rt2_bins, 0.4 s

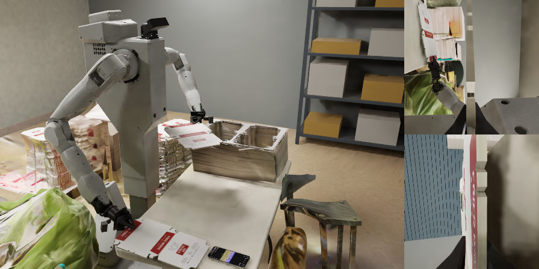R 238 -505 40, 93 -31 -20, -19 3 -98, 15. L 263 186 319, 22 -98 0, -2 0 100, 6. Camera 1015 -1711 997, -33 88 -34, 94 35 0

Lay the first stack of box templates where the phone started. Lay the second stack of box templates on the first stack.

0 117 130 121 142 170 129 189 142 157 126 129 131 77 255
